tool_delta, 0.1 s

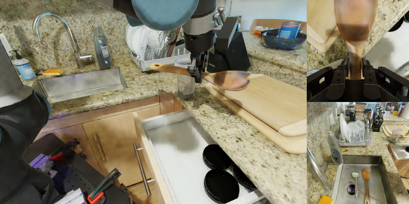R 137 199 454, 19 94 29, -49 35 -80, 23. Camera 509, -3 54 84, 100 6 0

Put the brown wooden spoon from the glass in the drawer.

R483604531468499539477
